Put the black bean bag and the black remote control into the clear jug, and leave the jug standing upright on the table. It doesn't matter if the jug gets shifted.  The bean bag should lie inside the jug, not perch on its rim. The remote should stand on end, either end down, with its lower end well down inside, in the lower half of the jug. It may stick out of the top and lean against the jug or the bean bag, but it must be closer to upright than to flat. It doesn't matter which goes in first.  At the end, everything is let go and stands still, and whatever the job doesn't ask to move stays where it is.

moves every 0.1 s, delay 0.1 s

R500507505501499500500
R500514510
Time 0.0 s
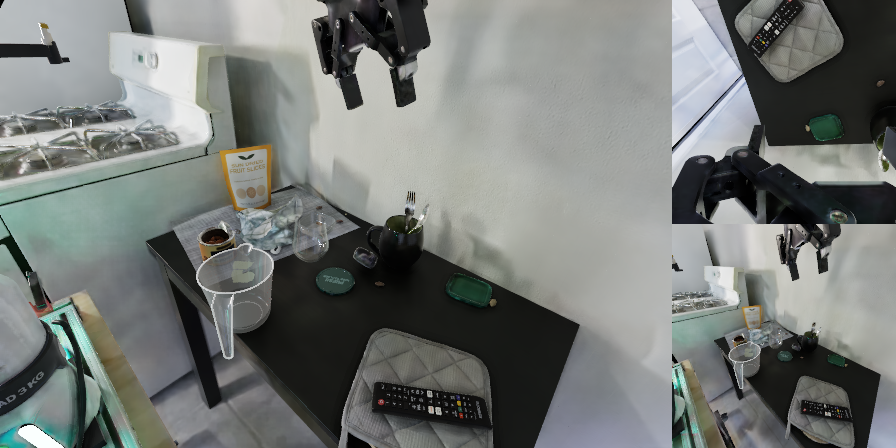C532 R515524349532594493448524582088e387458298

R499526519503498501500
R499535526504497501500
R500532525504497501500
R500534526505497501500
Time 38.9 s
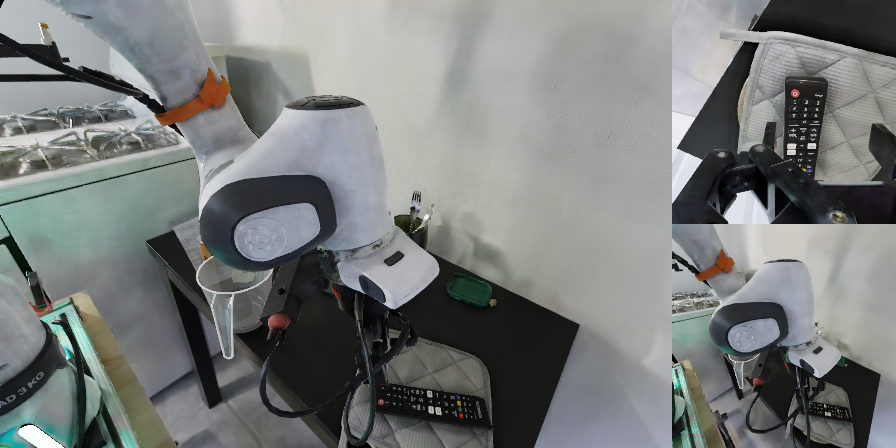C532 R521602325524597497514500599072e429458315

R514511495
R513509497
R511507498
R510505499
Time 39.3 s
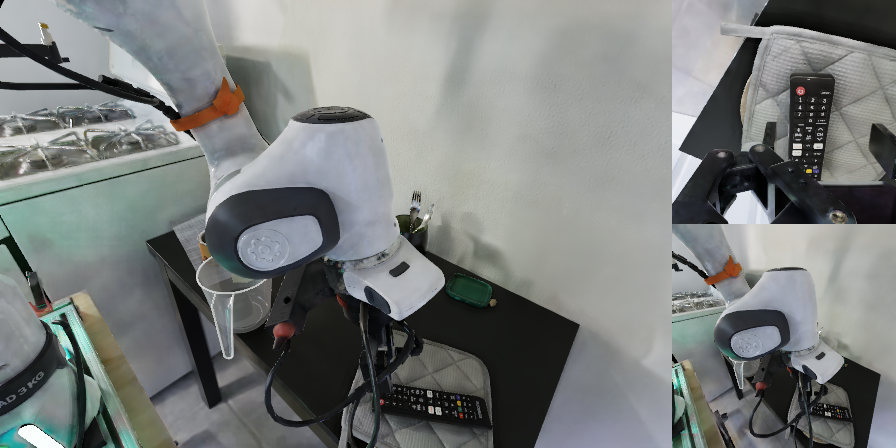C532 R523604324524597497515500599072e431459317

R509504499
R508503499
R508503499
R506503499
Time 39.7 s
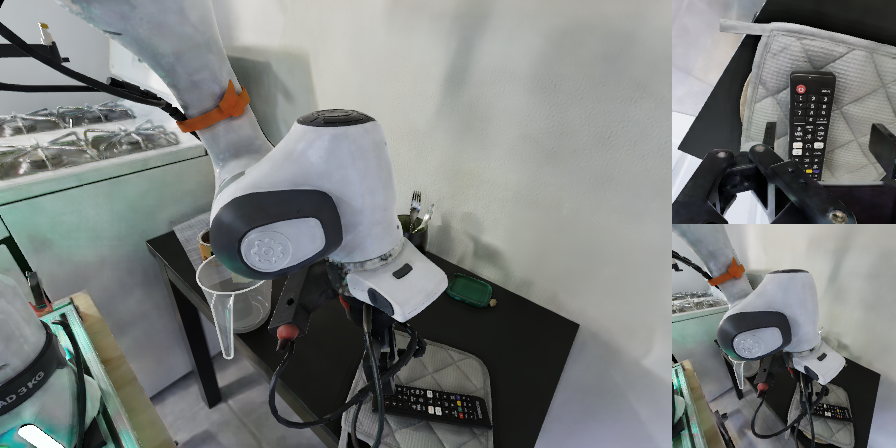C532 R524605324524597496515500599072e433459318

R504503500
R502502500
hold
hold
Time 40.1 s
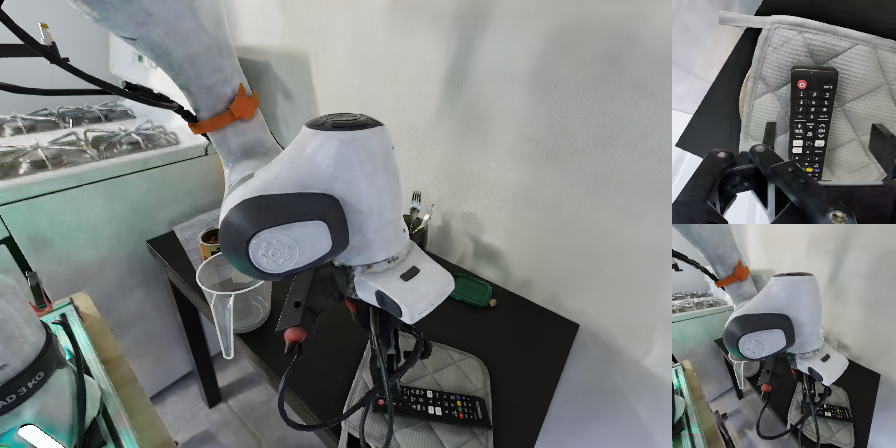C532 R525606324524597496514501599072e434460319

hold
R499498500
R499498500
R499498500
R499498500
R499498500
R499498500
R499498500
R499498500
R499498500
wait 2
R498500500
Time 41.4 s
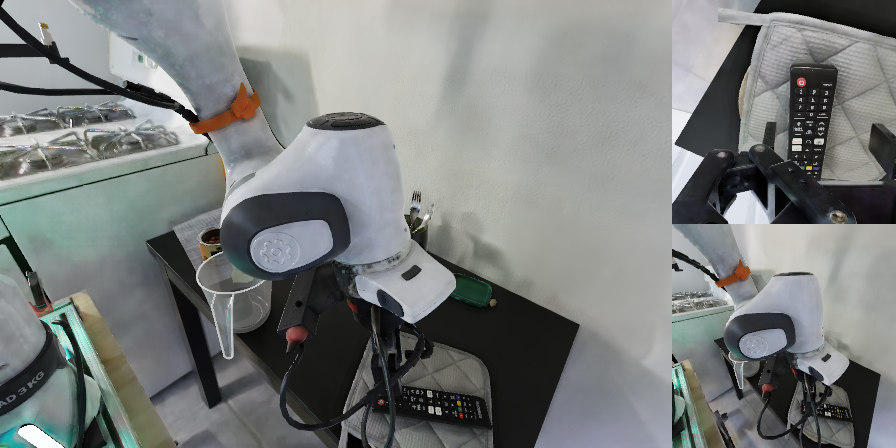C532 R526605324524597496514501599072e434460319

R498501500
R497501499
R497501499
R499512499
R501522498
R503532499
R506537498
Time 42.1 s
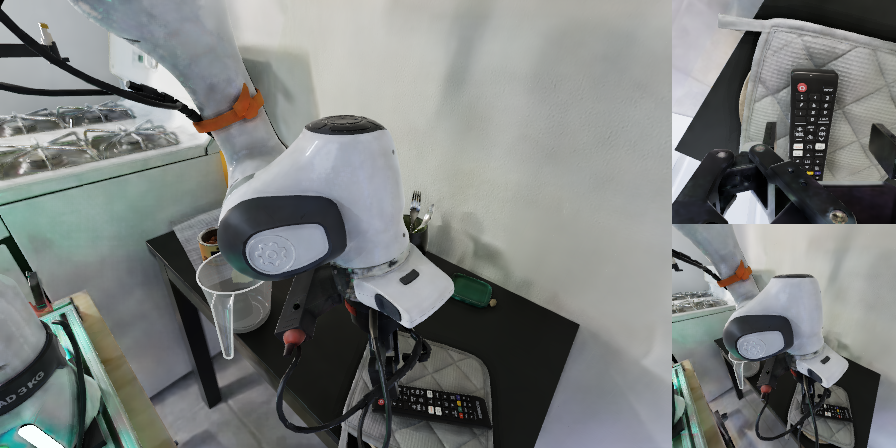C532 R525607324523597497515500599072e435461320

R508539498
R510535498
R512527499
R512523500
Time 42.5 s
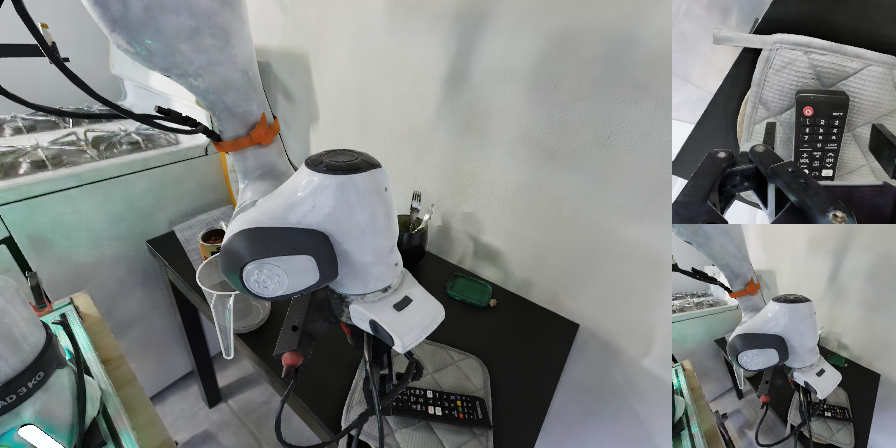C532 R524615323522597497515500599072e442464322

R512520501
R511518501
R510518501
R510518501
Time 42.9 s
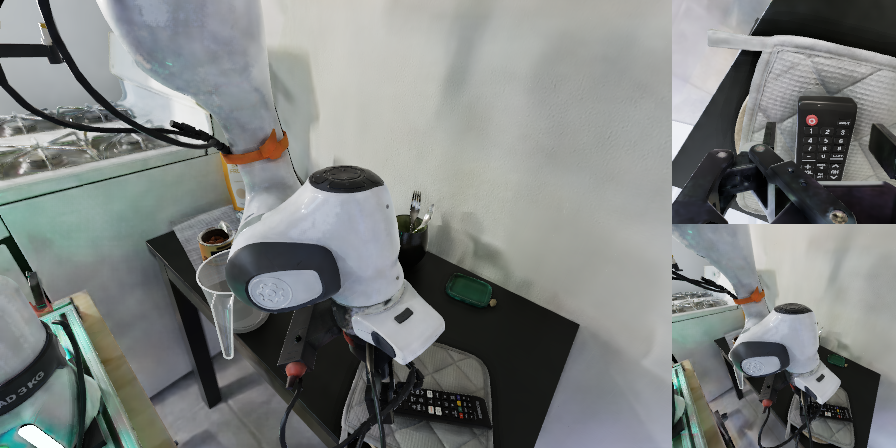C532 R525619323522597496515501599072e446466323

R509518501
R509517502
R509514502
R509511502
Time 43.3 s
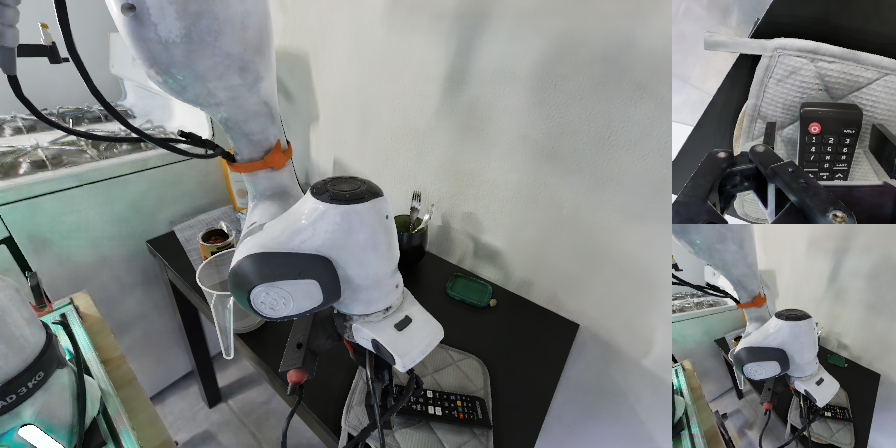C532 R525622323522597496515501599072e449468324

R509509502
R508508502
R507507501
R504506501
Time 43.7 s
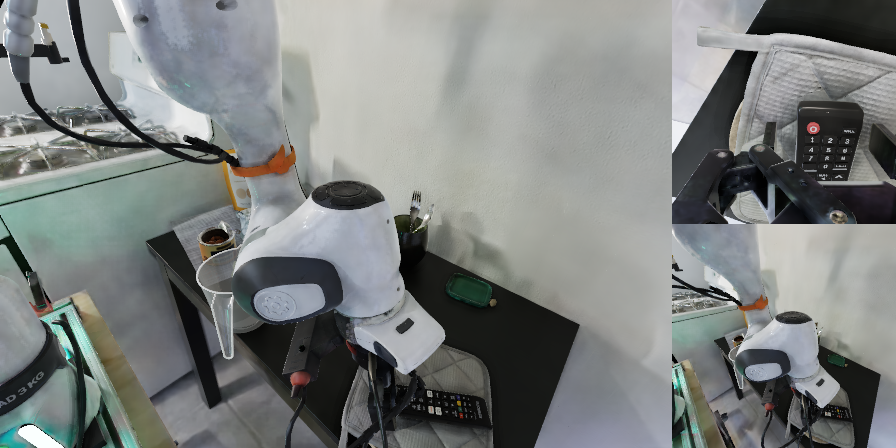C532 R526623323523597496514501599072e451469324

R503503500
hold
hold
R499498500
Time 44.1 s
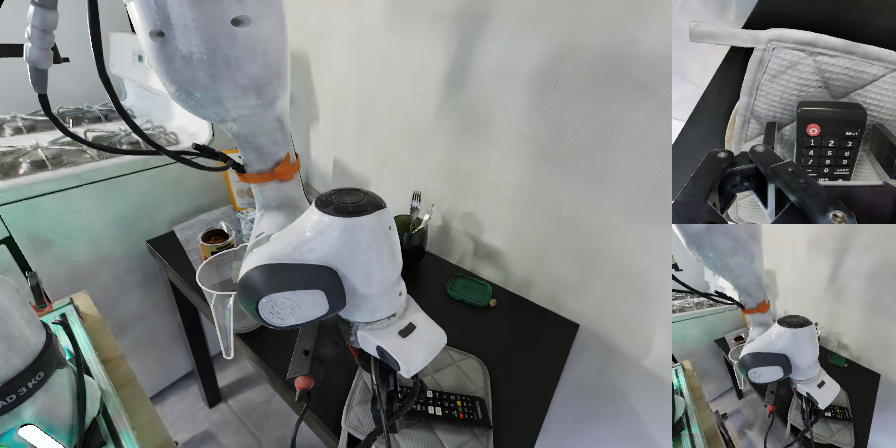C532 R527625323524597496514501599072e453471325

R499498500
R498498500
R498498501
R498498501
R498498501
R498498500
R498498500
R498498500
R498498501
R498498500
R498498500
R498499500
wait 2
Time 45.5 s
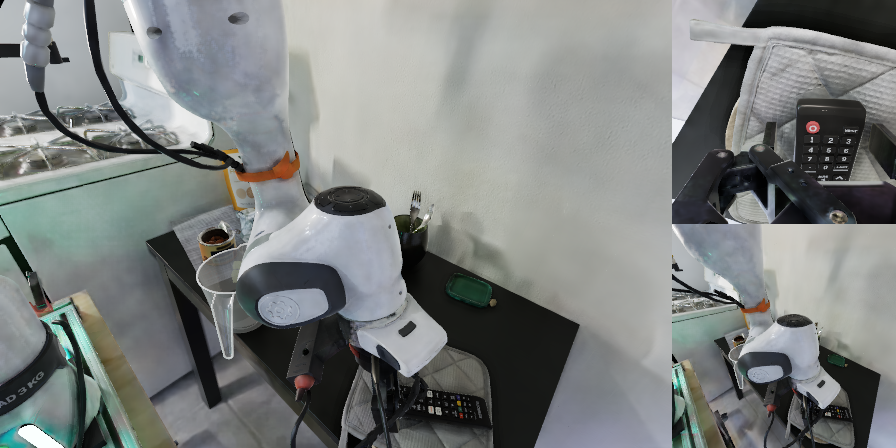C532 R527624323524597496514501599072e452470324

hold
hold
hold
R500500500501500500460
R500500500501500500460
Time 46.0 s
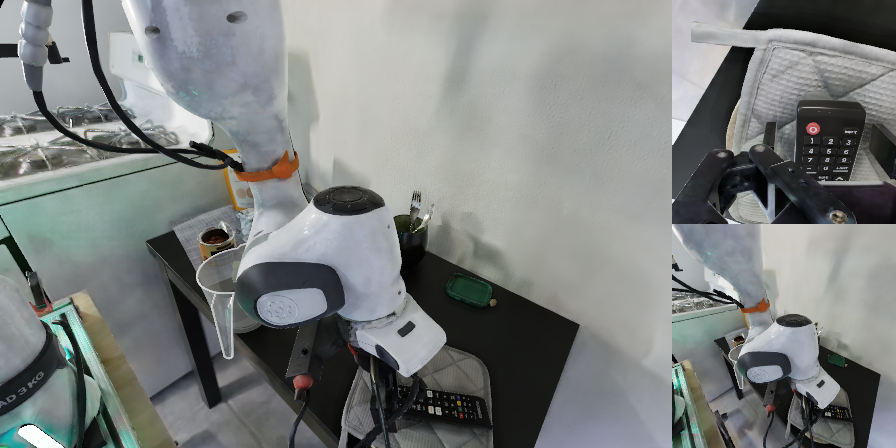C532 R527624323524597496514501599070e452470324

R500500500500500500460
R500500499500500500460
R499502500500500500460
R499503500500500500460
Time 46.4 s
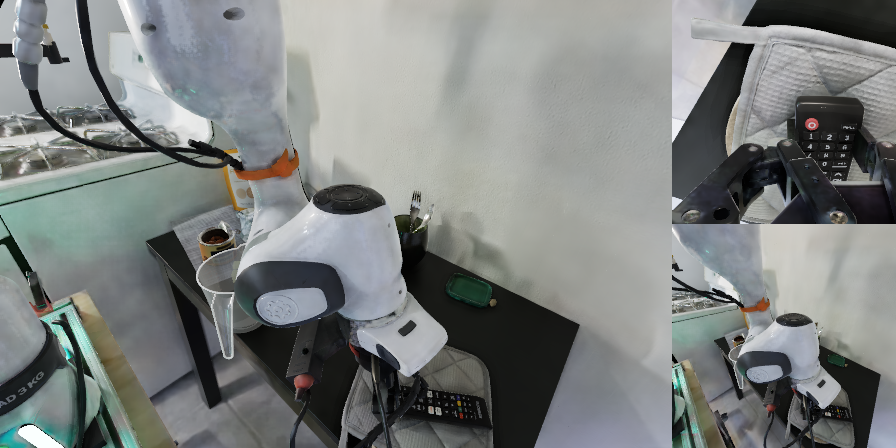C532 R527623323524597497514500599042e452470324

R499503500500500500460
R499503500500500500460
R499503500
R499503500
R499503500
R499503500
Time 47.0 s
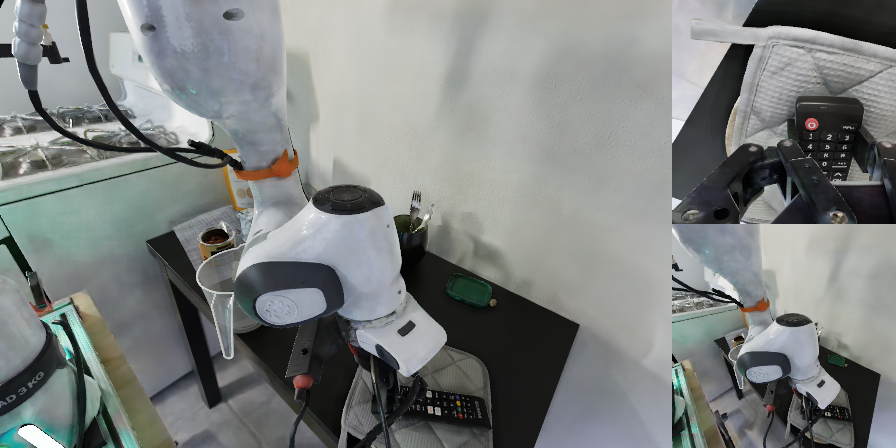C532 R527623323524597497514500599042e452470323

R499494500501501503490
R500484500503502506490
R497467501506505512490
R496450503509507516490
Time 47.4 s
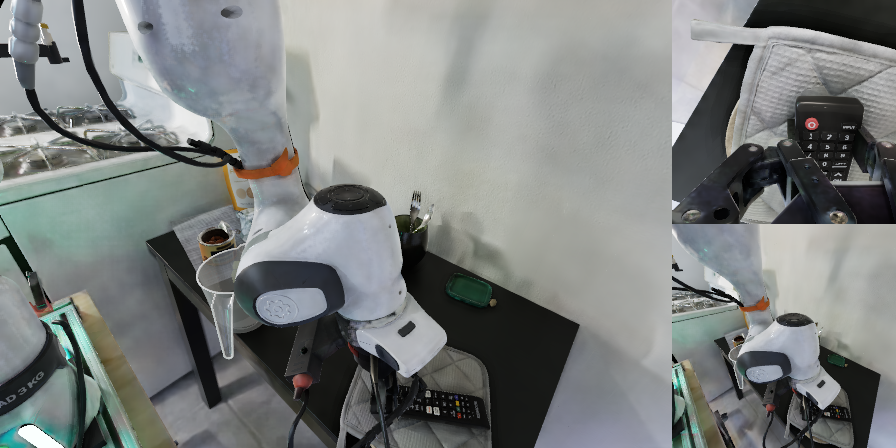C532 R526623323522598498515499599042e450469322

R490433509511509519490
R485421515513510519490
R477417523513510519490
R470418529513510519490
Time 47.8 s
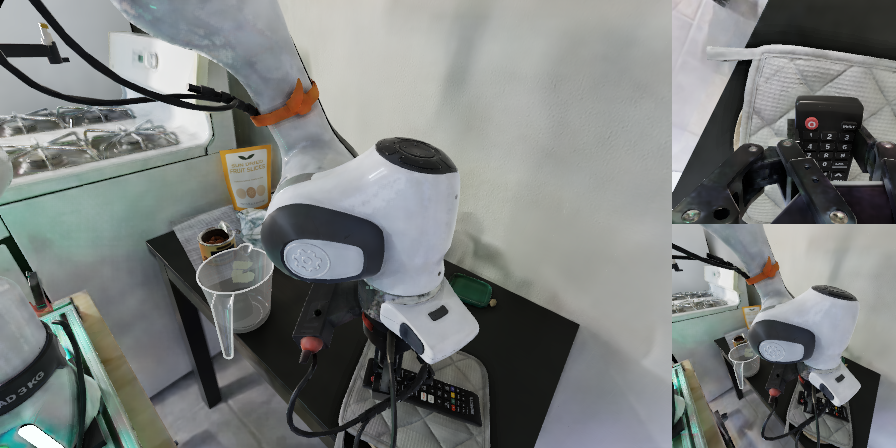C532 R522609325502600506525493597042e439462317

R464422531513510519490
R462425532512511519490
R459430533512512520490
R458433534512513521490
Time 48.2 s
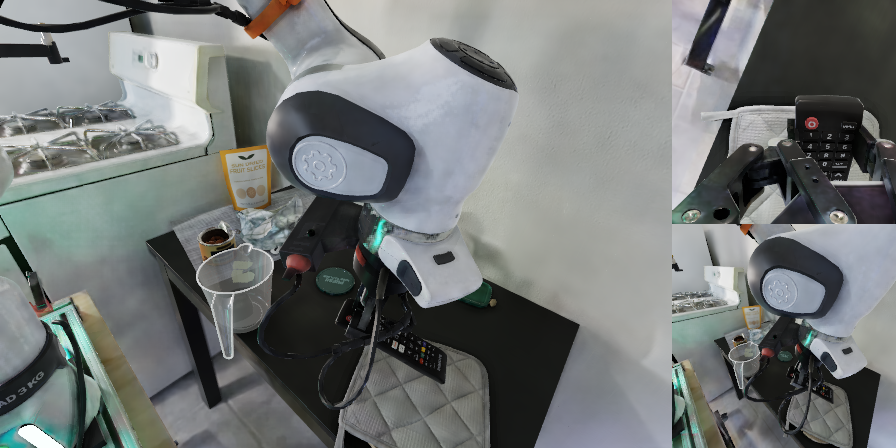C532 R511590335482596520535487593042e425457314

R456439536512513521490
R455444536512513522490
R457454534510512520490
R460461531509511519490
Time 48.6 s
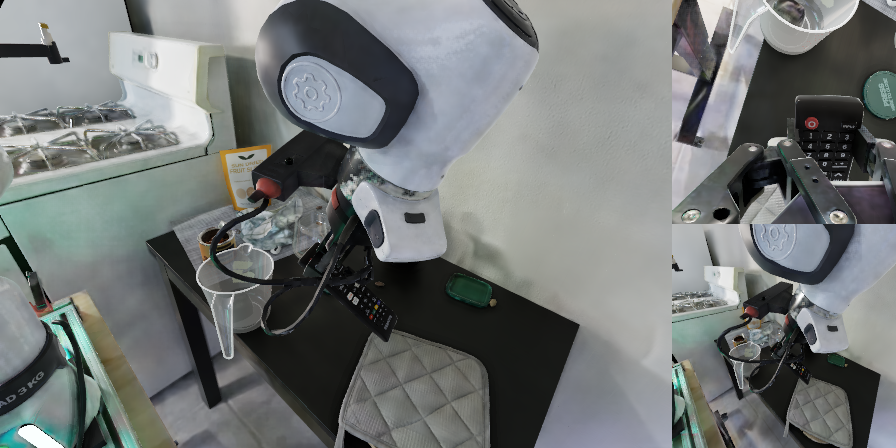C532 R497575346465587535547484587042e417455312

R465467527507510517490
R464472526507510516490
R462475527507510516490
R462476526507510516490
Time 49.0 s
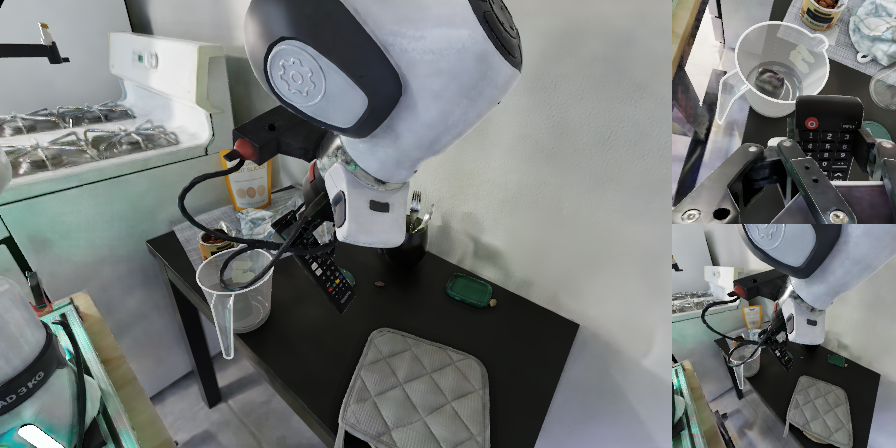C532 R486568355454576546557485581042e414455312

R460478526507510516490
R459479527507510516490
R460480526507509516490
R459480527507509516490
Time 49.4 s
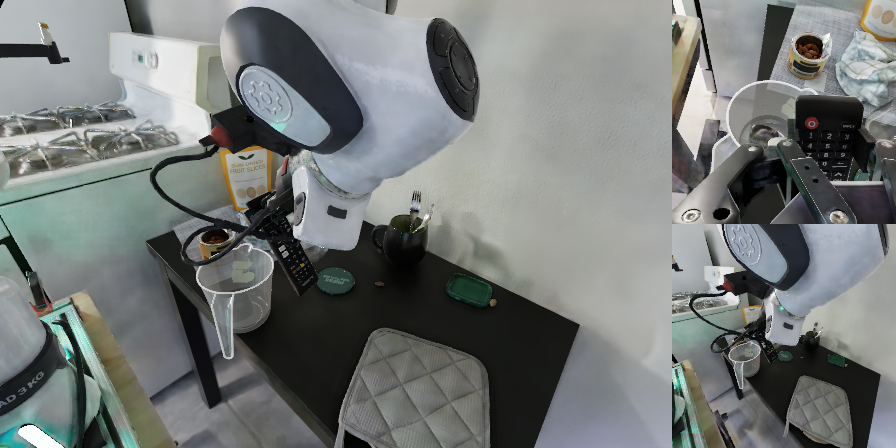C532 R475565363448565556565488575042e411455311

R458480527507509516490
R459480527507509516490
R462481525507509515490e479500496
R467481521506508514490e480500496
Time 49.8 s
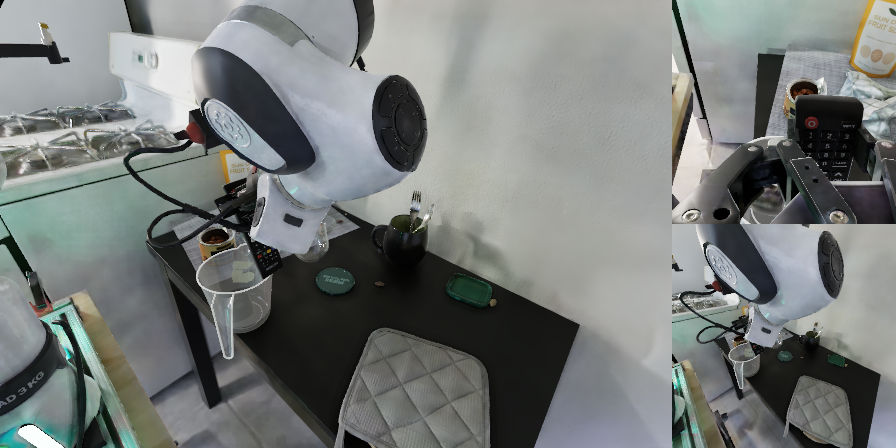C532 R464563371444552565571491569042e409455310

R472482517504506512490
R477483513503505510490
R482484510502504509490
R486484509501504508490
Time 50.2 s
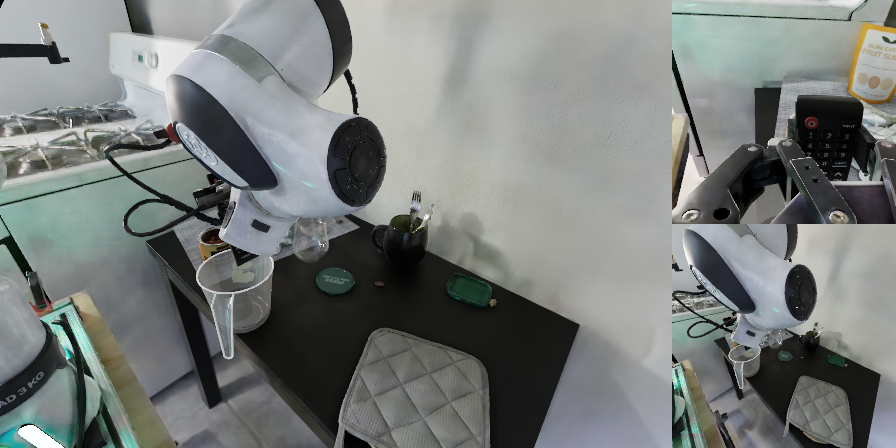C532 R456562377442542570576495565042e406455310

R488485508501503507490
R489485507501503506490
R489485507501502506490
R489485507501502506490
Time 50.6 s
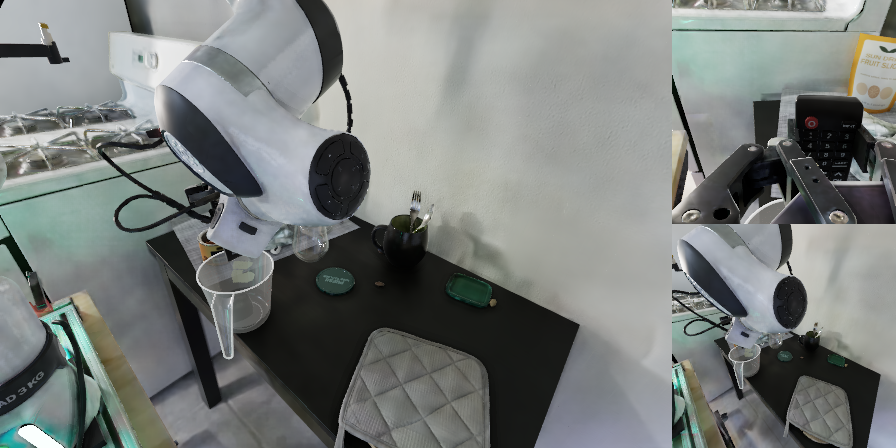C532 R453561379443538573577496563042e406455310

R489485507501502506490
R491486505500502505490
R493486504499501504490
R495486503499501503490
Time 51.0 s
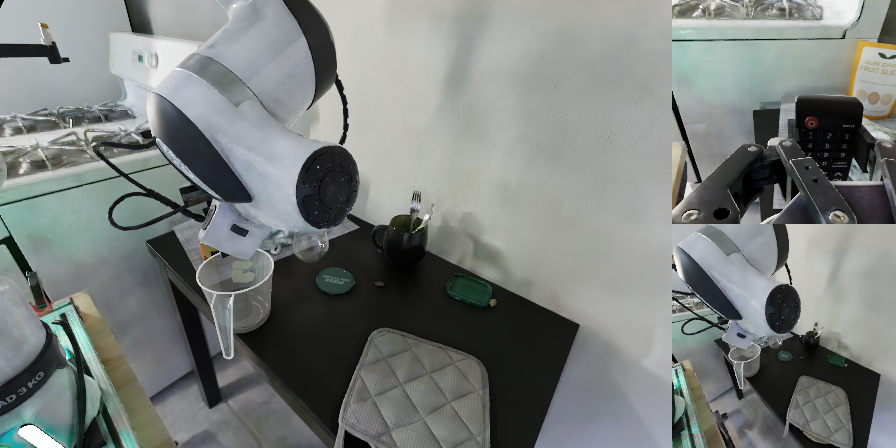C532 R451561380443535574579497562042e405455310

R496486503499500503490
R497487503499500503490
R497487502499500503490
R498489502
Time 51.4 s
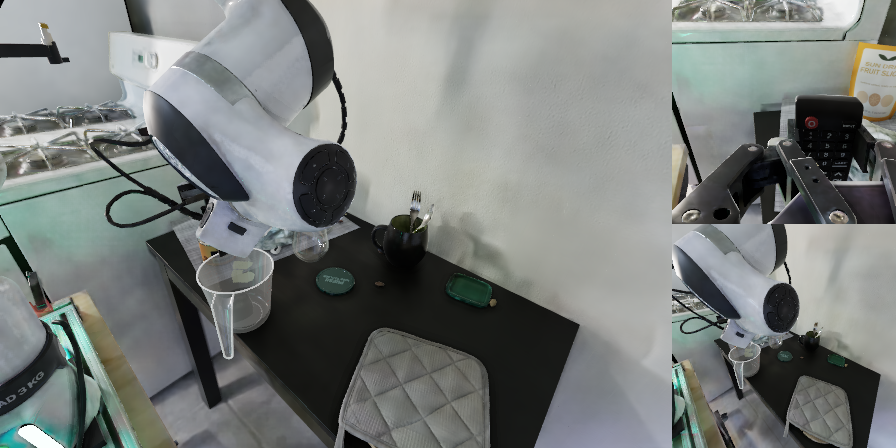C532 R450560380443535574579498562042e404455310

R499491501
R500494500
R501498499
hold
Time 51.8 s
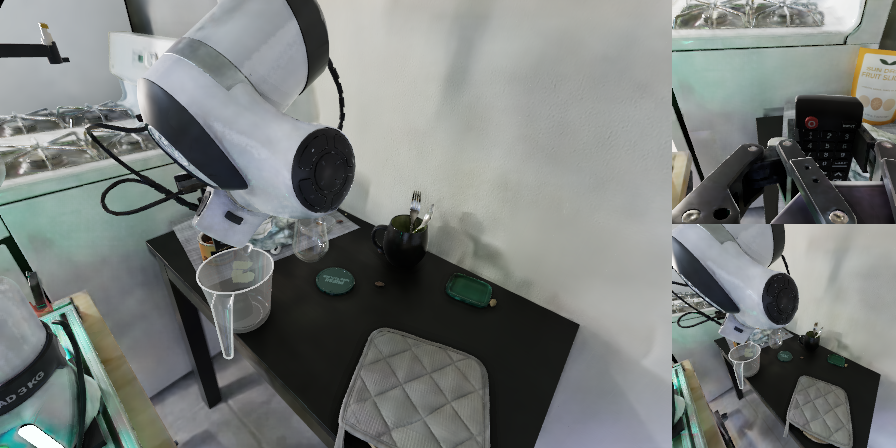C532 R450557381442535574579500562042e401455309

R501502499
R500502499
R500502499
R500503499
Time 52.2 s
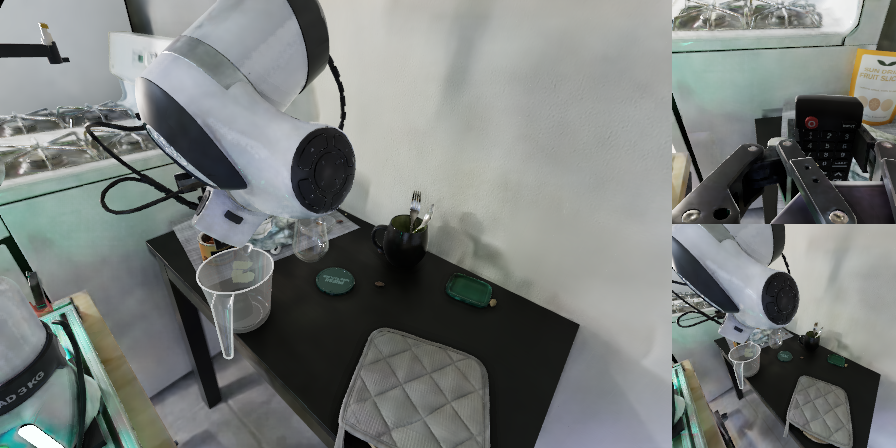C532 R450557381442534574579500561042e401455309

R500503499
R500503499
R500502499
hold
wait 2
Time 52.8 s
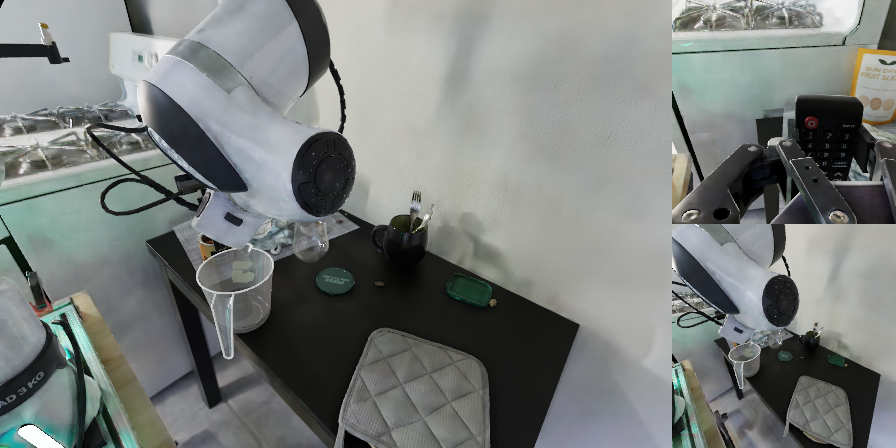C532 R450557381442534574579501561042e402455309

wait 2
R501508499
R501516499
R501531499
R502544498
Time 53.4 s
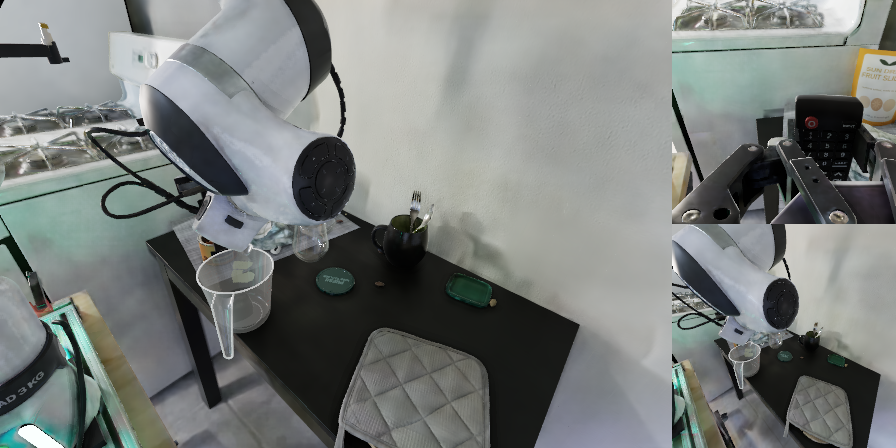C532 R450559381442534574579500562042e404455309

R502539499
R502543500
R503545501
R505541503
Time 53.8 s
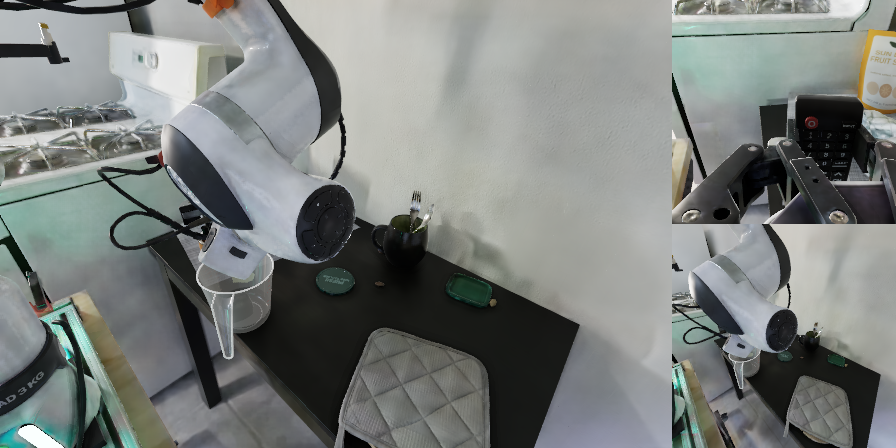C532 R449570379441534573578500563042e414455312

R506541504
R507538504
R508532505
R508529505
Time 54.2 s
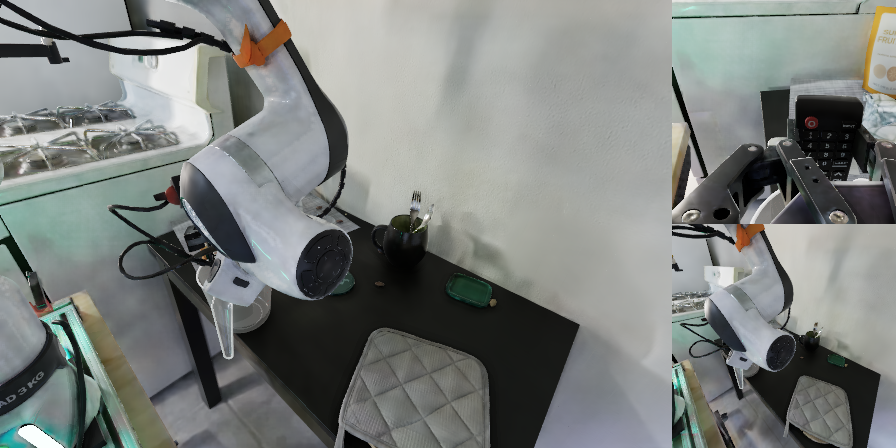C532 R449580379441534573578500563042e424457316

R508525505
R507522505
R507521504
R506518504
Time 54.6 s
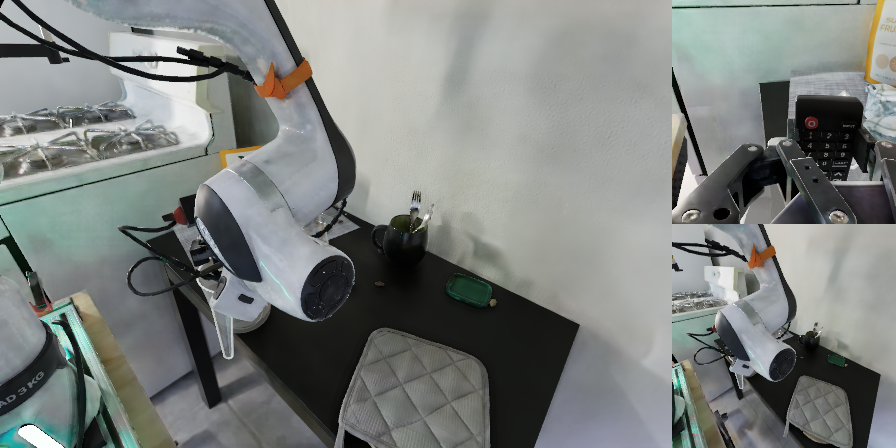C532 R450586379440533573578501563042e432459318

R506516504
R506515504
R505514504
R505514504
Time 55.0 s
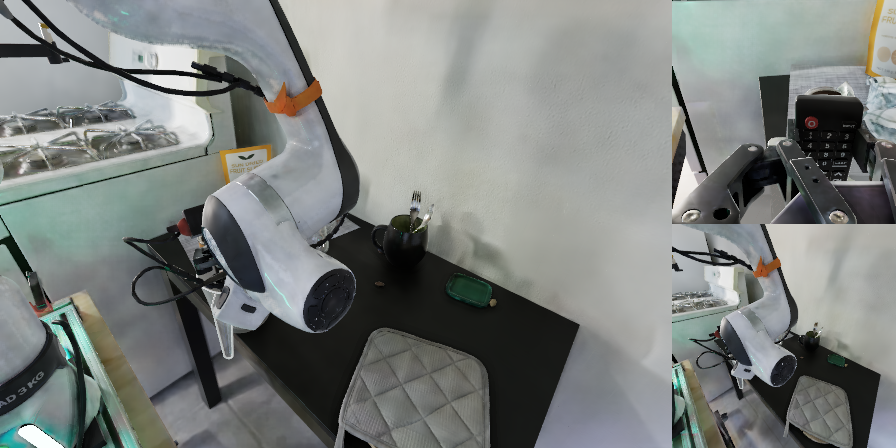C532 R450590378440533573578501563042e436461319

R505511504
R505508504
R505506505
R504504505
